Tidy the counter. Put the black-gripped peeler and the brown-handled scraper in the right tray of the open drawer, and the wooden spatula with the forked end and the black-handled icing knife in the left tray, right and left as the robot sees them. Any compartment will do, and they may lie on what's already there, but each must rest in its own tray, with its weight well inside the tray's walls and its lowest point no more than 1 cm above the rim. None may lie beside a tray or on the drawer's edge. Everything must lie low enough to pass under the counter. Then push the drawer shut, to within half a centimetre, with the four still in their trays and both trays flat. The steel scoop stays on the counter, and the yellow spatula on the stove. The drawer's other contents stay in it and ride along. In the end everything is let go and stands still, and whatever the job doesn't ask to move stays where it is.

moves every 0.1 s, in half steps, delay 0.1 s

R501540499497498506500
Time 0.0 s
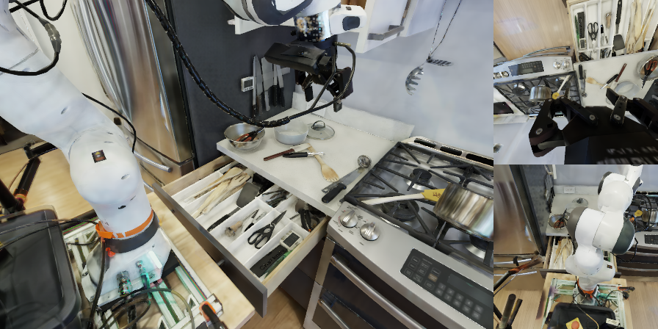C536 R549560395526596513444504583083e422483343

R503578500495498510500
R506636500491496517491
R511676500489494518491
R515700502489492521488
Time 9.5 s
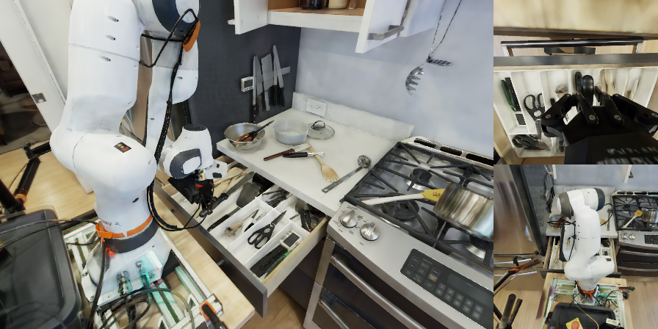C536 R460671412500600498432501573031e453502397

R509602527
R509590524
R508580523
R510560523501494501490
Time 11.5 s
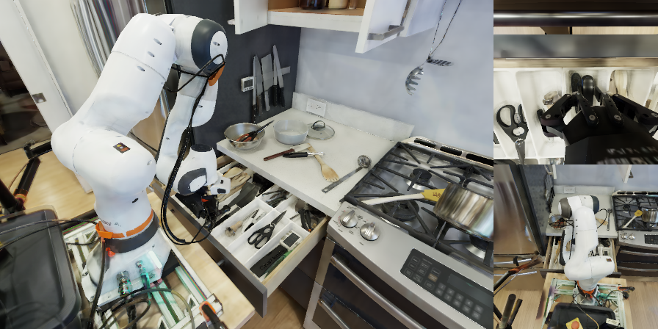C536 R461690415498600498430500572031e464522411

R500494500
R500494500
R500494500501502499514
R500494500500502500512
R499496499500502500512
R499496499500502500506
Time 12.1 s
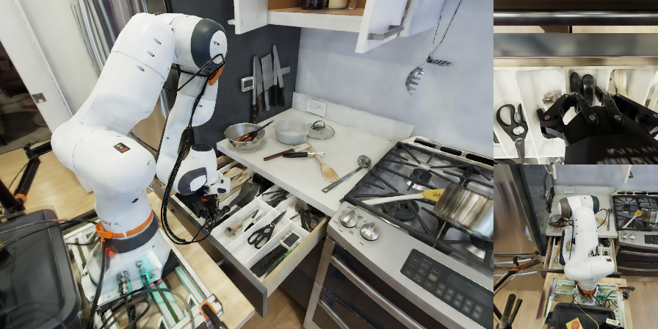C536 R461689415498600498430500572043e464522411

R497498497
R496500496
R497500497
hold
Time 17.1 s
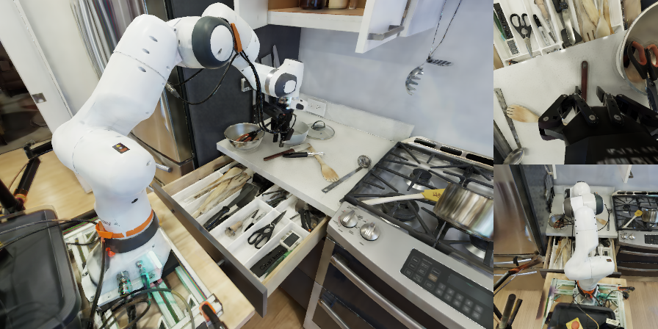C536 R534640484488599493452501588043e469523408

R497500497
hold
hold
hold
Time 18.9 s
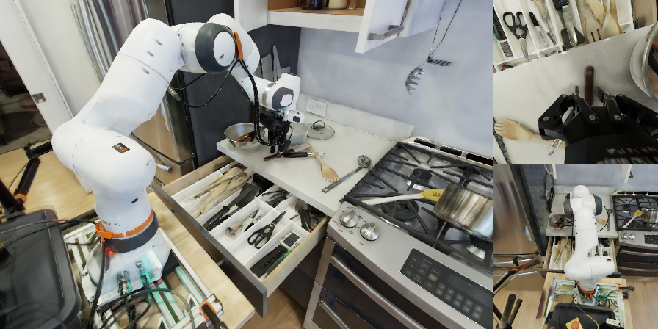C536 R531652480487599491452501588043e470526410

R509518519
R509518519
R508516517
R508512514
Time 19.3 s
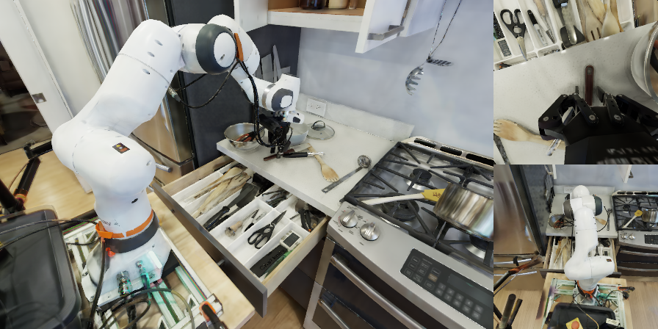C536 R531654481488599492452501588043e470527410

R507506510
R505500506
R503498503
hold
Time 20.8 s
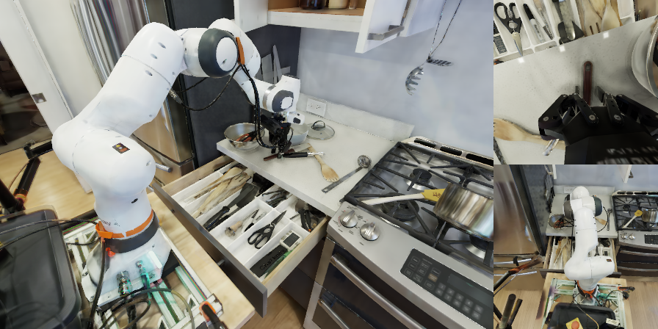C536 R532655483488599493452500588043e471529411

R497498497500502500460
R497498497500502500460
R497498497500502500469
R497498497500502500478
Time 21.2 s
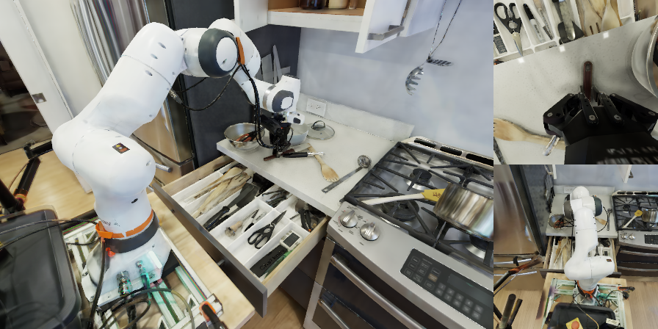C536 R532655483488599493452500588020e471529411

R497498497500502500480
R497498497500502500480
R497498497500502500480
R497498497
R497498497
R497498497
hold
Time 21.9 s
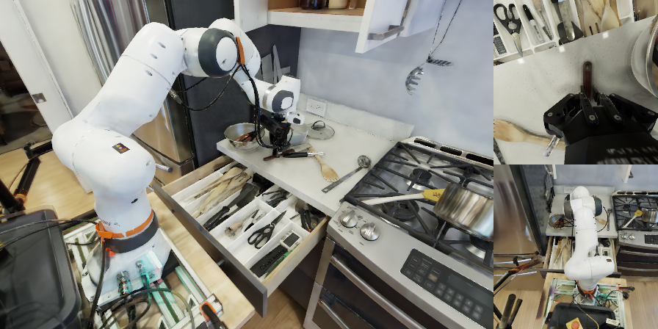C536 R532655483488599493453500588020e471528410

R496464490
R495430483
R487404447501496499490
R477390413500492497490
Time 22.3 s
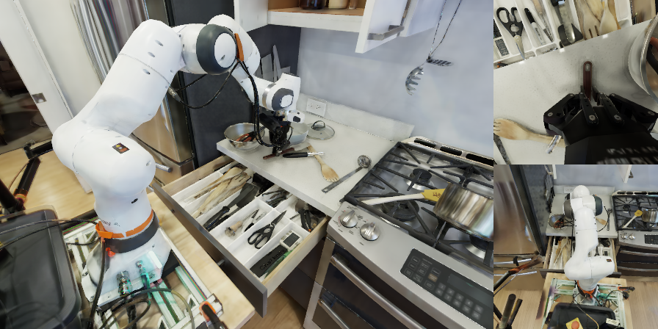C536 R532651482488599494453500588020e470525409

R462418364502486496490
R453450328502482493490
R450482307503478489490
R449498297503476486490
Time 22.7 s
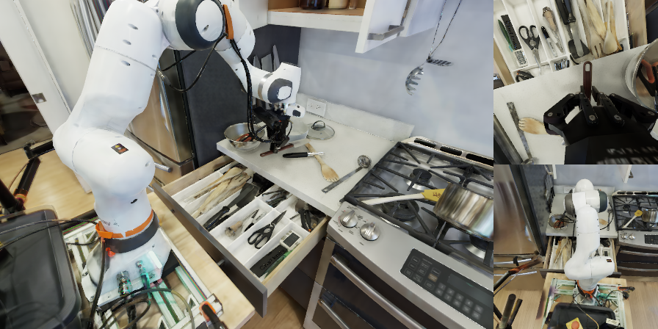C536 R527640466487599495451498587020e464510399

R448502298503474486490
R449500303506474486490
R453494310506474486490
R455492313509474486490
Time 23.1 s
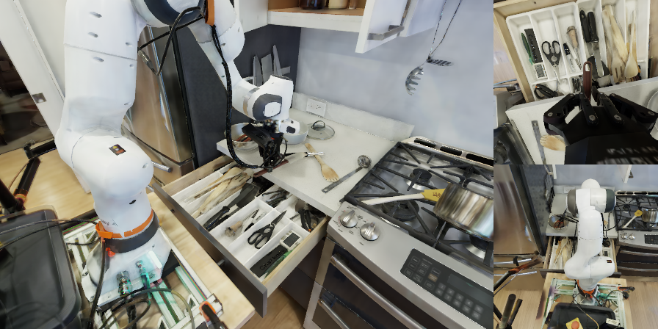C536 R517643433491599495444499583020e457496384

R460492317509474486490
R461492321509474486490
R466512339509476486490
R471530356509478486490
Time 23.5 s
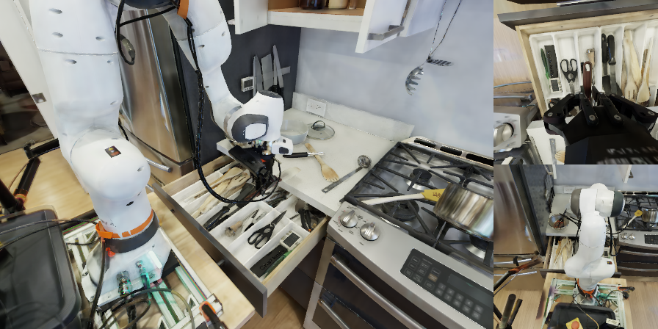C536 R509646405495600497437499578020e453490373

R482560394508482488490
R492584423506484489490
R506602459503488492490
R515618481500488492490
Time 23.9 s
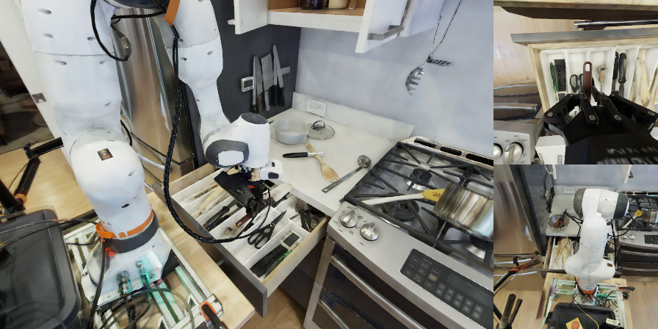C536 R502654390498600500434498575020e455490370

R520620495500490494490
R524620502502492496490
R528614510503494497490
R531608510503496497490
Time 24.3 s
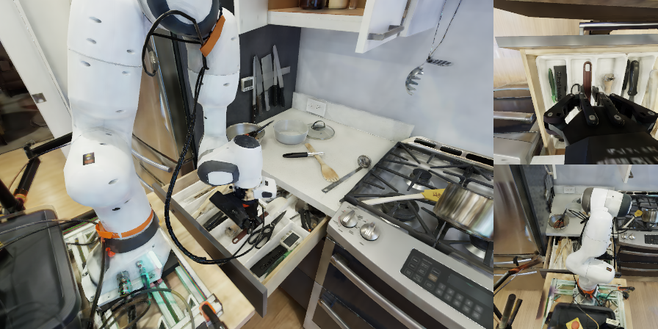C536 R499668385499600499432500573020e471500374

R531598513503496497490
R531590513503494494490
R532578514503494494490
R531572513503492494490
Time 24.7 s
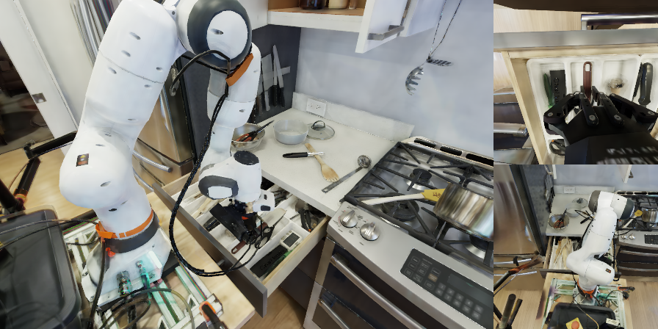C536 R497681384498600499433500574020e484512376

R532554514504492496490
R533538516504492496490
R532526514504492496490
R532520514504492496490
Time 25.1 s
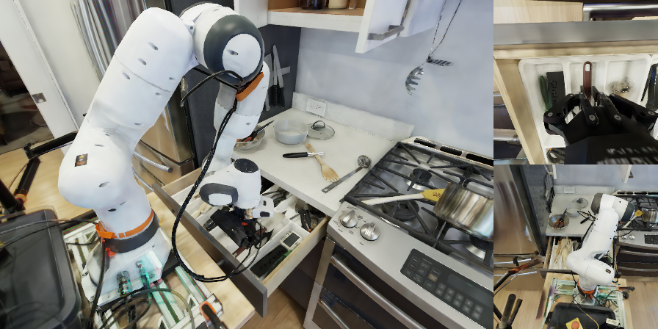C536 R497685384498600499433500574020e489517376

R532516514503492494490
R532516514503492494490
R528516512503494494490
R518512508
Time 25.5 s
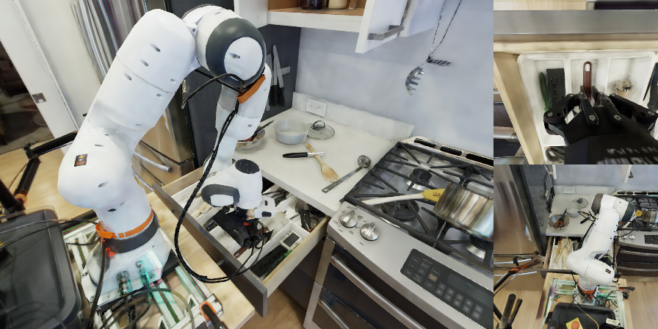C536 R500686385500600500431500573020e490518376

R510508502
R503504500
hold
hold
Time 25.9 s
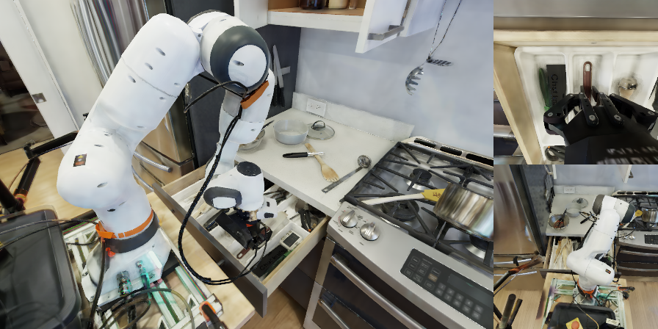C536 R502688386501600501430500572020e491520376

R497496500
R497496500
R497496500
R497496500
R497496500
R497496500
R497496500
R497496500499500501514
R497496500499500501512
R497496500499500501512
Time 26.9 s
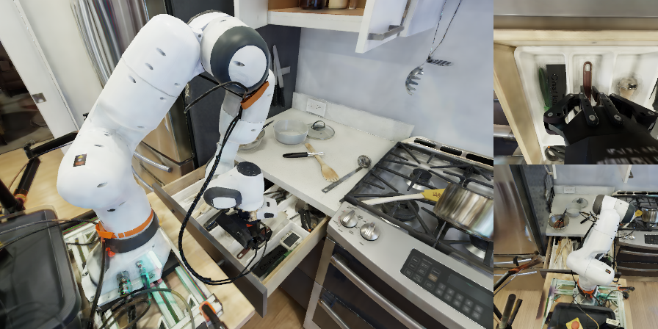C536 R502688386501600501430500572026e492521376

R497496500499500501505
R499496499
R499496499
R499496496
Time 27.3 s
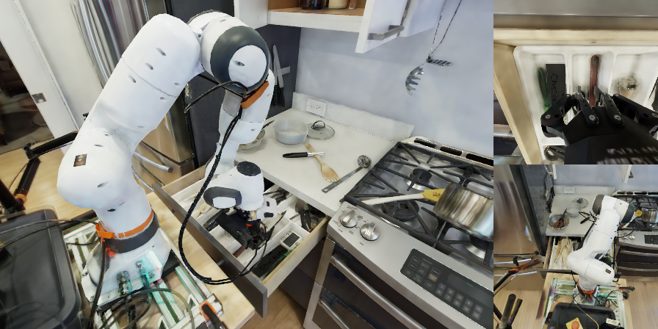C536 R502688386501600501430500571032e491520376

R499496496
R499498496
R499498496
hold
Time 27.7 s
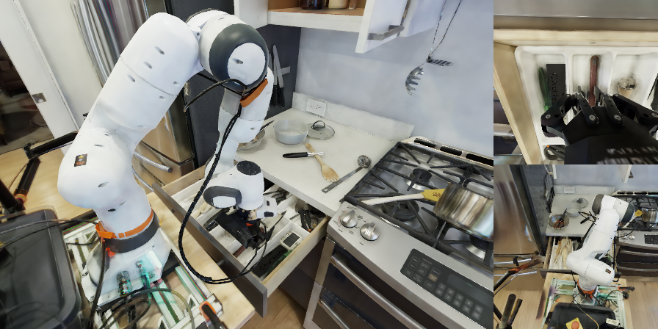C536 R501687386501600500430500571032e490519376

R500464500
R500428500500504500500
R507374510503512500508
R510332520503518500508
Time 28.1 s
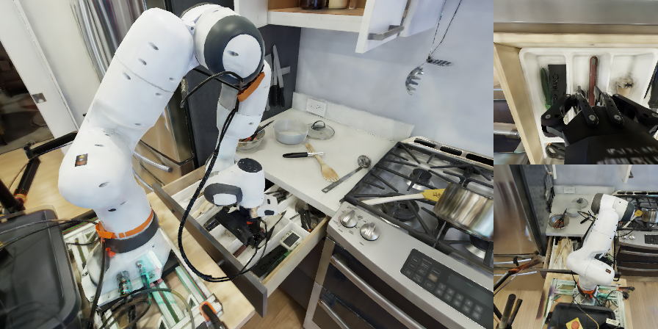C536 R502683386500600500430500572032e486515376

R521308538503526500513
R526296555503530500506
R536314589506532500509
R543338612507534499500
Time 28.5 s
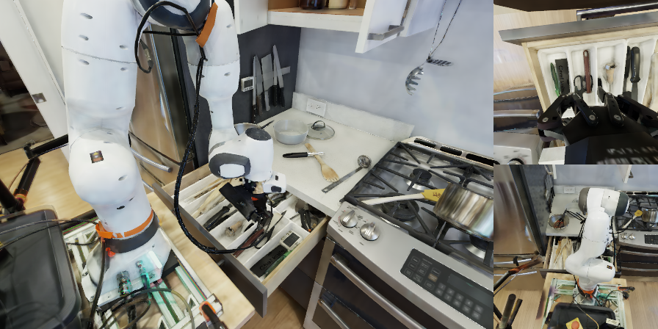C536 R507655393498600501442498581046e461494374

R563386627506534500506
R588428634503534500500
R610468643500532500500
R622500651497530500500
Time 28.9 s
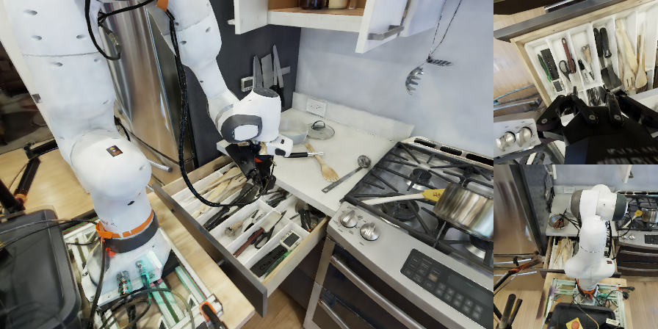C536 R513637414498600507457493590051e449488370

R629522658494528500500
R630538665494528500500
R630546671496528501500
R630548674497528503500
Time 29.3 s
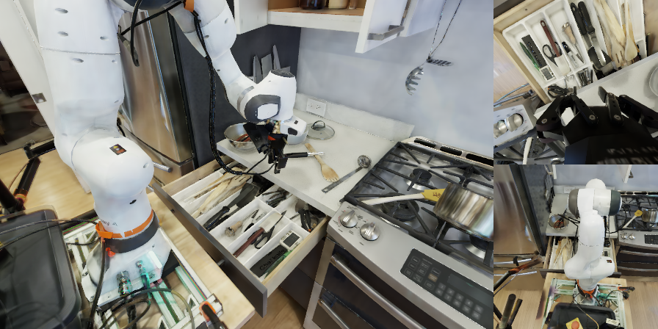C536 R528634437499600507471493595051e455494381

R631548675499528501500
R633548677500530503500
R629550675501528501500
R624552671501528501500
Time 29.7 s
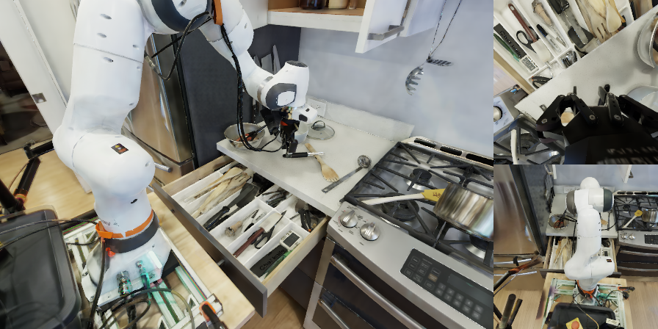C536 R542633461499600508485492599051e463505394

R609556642500524500500
R593558613499518501500
R568558571499512501500
R552554539499506501500
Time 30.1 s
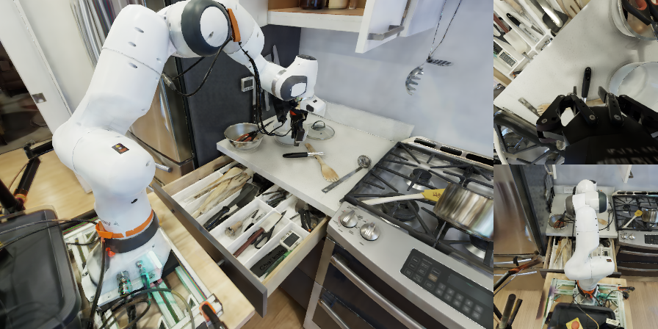C536 R552634480500600509494491599051e469517403

R539550516
R532546503
R530544497
R527544494
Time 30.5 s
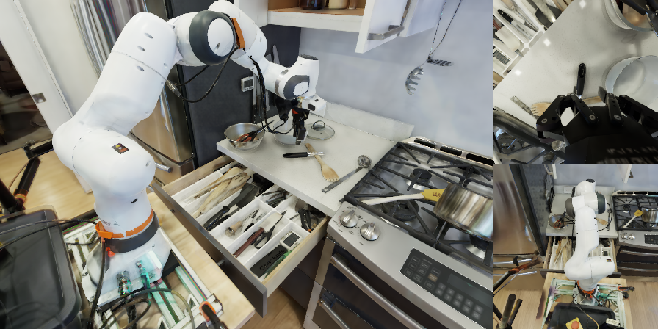C536 R554635482500600509495491600051e471522406

R523542495
R514536498
R504524502
R498512504
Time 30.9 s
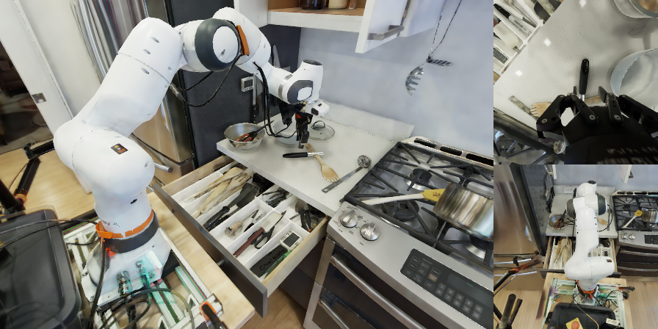C536 R558640481500600508497492600051e473525407

R494500505
R496494504
R497492500
R497494497
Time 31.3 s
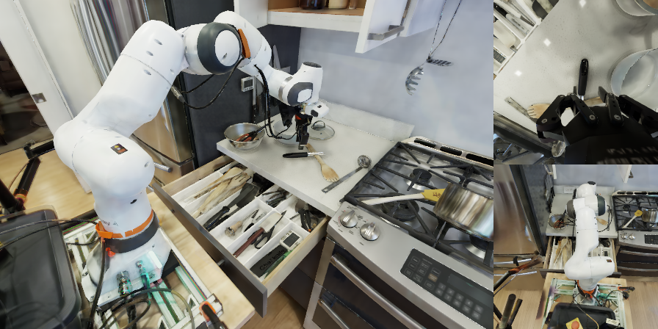C536 R558641482500600508496492600051e474527407

R497496494
R496496496
R496496496
R494496497
R494496497
R496496496
R495498494
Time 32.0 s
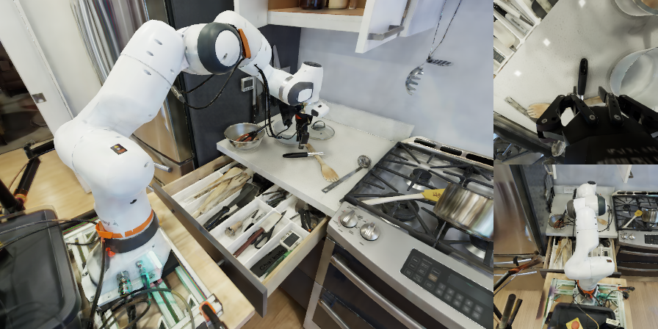C536 R558641482500600508496492600051e474527407

R495500494
R495500494
R496500496
hold
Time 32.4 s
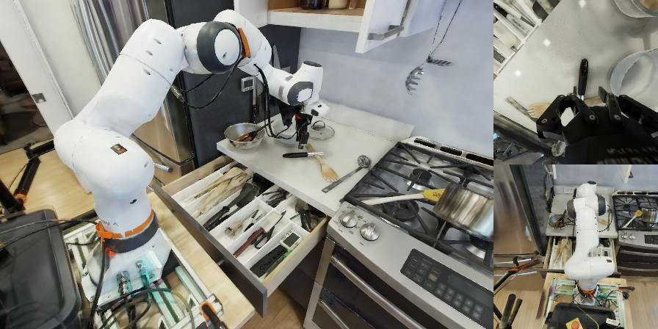C536 R557640482499600508496492600051e474526407

hold
hold
hold
hold
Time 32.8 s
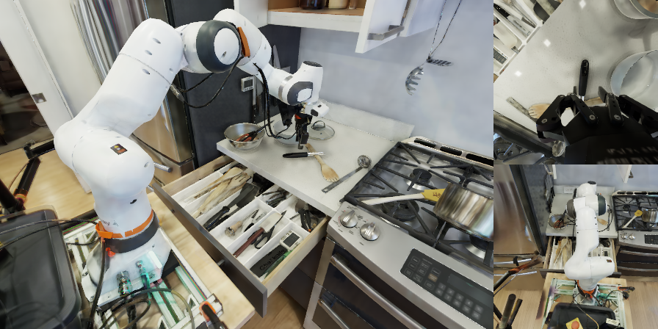C536 R557641481499600508496492600051e474526407

R504528502501508499500
R504554502501514499500
R506568503501514499500
R510574507500512497500
R512566510500510497500
R515556513502508496500
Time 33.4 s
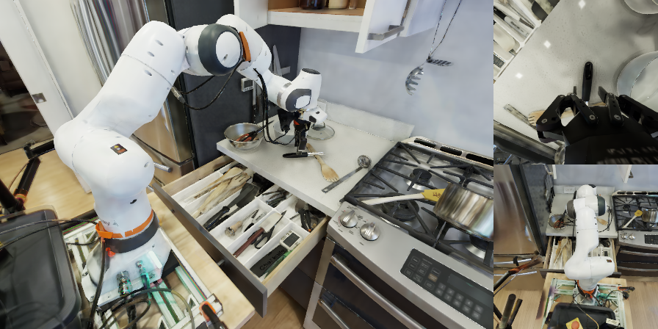C536 R556647480498600508499492600051e474528407

R515542516503508497500
R516534518503508497500
R516526518503508497500
R519522518503506497500
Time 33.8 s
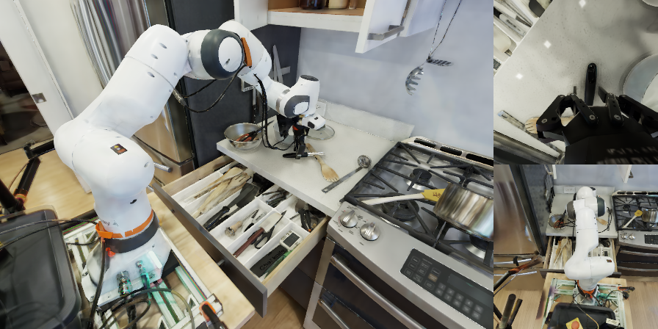C536 R555652479498600507499493600051e475530408

R519520518503506497500
R519518518503506497500
R519516518503506497500
R519516518503506497500
R519516518503506497500
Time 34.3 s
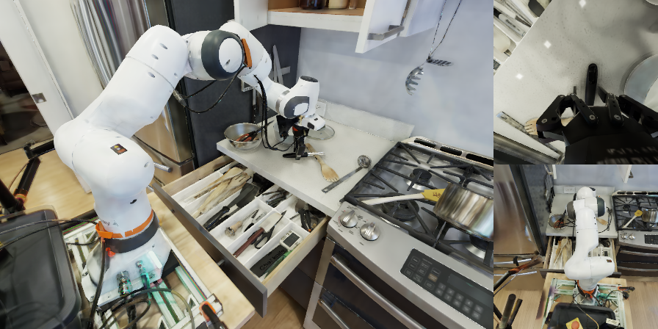C536 R555653479499600507500493600051e475531409

R518514516503506497500
R515510513
R508506509
R504500504
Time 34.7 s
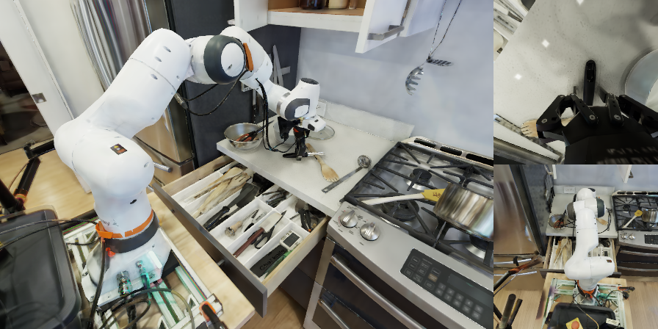C536 R557655481500600508502492600051e476533409

hold
R499496499
R497496497
R497498497
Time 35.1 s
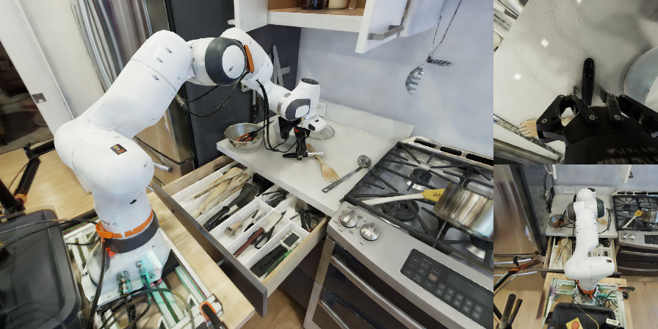C536 R558655482500600509502491600051e476534409

R496498496
R494498497
R494498497
R496498496
R496498496
R496498496
R496498496500500500460
R496498496500500500460
R496498496500500500460
R497498497500500500460
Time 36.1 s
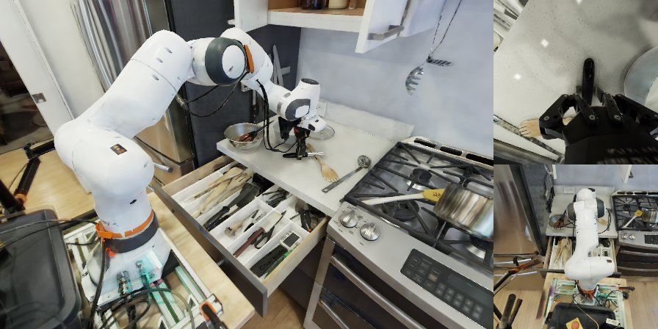C536 R558655482500600509502491600030e476534409

R497496497500500500470
R499496499500500500473
R499496499500500500473
R500496500500500500473
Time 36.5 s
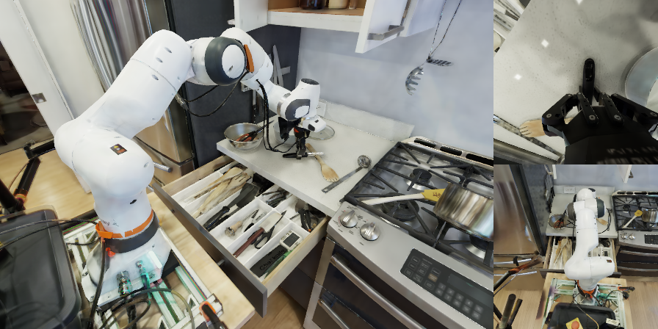C536 R558655481500600509502491600027e476534409

hold
hold
hold
hold
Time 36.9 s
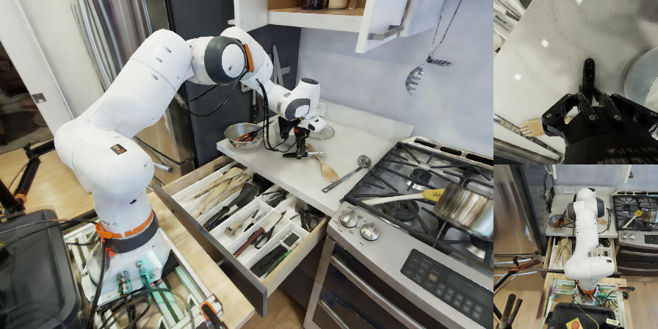C536 R558655481500600509502491600027e476532409

R496464490
R494428481500498500490
R481402441497490500490
R469390401497480500490
R453420348492468500490
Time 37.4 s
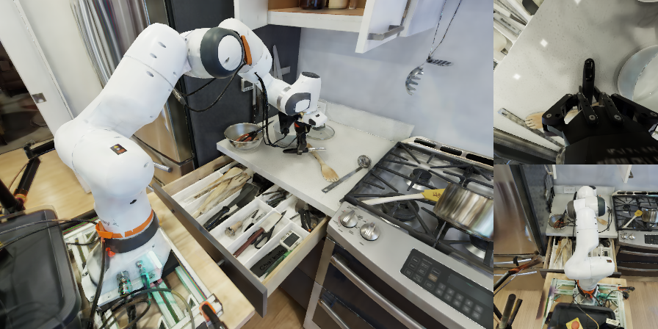C536 R557645479501599511500489599027e474525405

R441454309490460498490
R435486288490454495490
R431502283490452495490
R431506286492450494490
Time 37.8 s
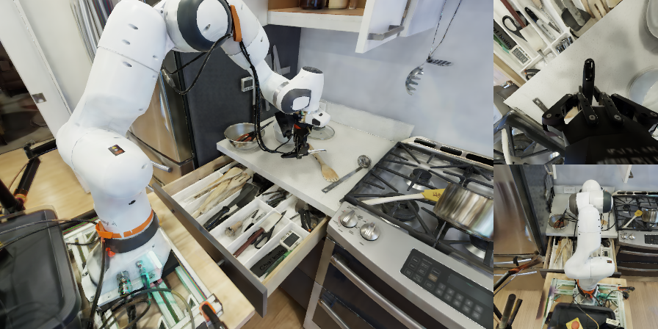C536 R550641452498600507482493598027e469509394

R432500293495448494490
R435496299496448493490
R439494304496448493490
R442492306498448491490
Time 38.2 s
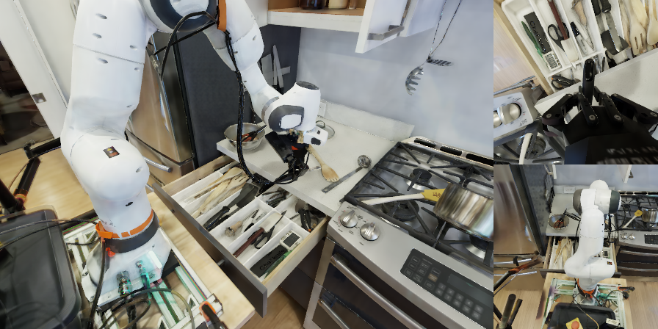C536 R541643425498600504462495592027e465500383

R444492309498448491490
R449508321498452491490
R455524332498456491490
R466556368498464491490
